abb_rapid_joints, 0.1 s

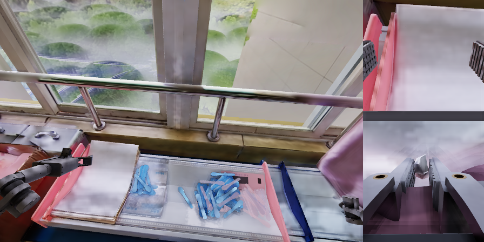R joints -86 66 64 -35 -35 31 -45, 439 -883 -74, 44 -71 -56, 85 53 0, 13. L joints 94 90 -74 -112 12 60 -38, 481 439 161, 72 0 -69, 0 -100 -1, 81. Torso joints 205. Base. Camera 58 4 808, 72 1 -69, 4 -100 3
T_ROB_R: MoveAbsJ [-85.5,66.0,63.7,-34.5,-35.4,31.4,-45.0], vmax, fine, tool0;
T_ROB_R: g_MoveTo 13.4;
T_ROB_L: MoveAbsJ [93.9,90.4,-74.2,-111.6,11.8,59.9,-37.9], vmax, fine, tool0;
T_ROB_L: g_MoveTo 80.6;
Set_torso [205.0];
Set_base [0.0,0.0,0.0];

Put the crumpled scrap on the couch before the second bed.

T_ROB_R: MoveAbsJ [-87.1,65.1,62.3,-39.9,-32.3,35.0,-46.7], vmax, fine, tool0;
T_ROB_R: g_MoveTo 8.8;
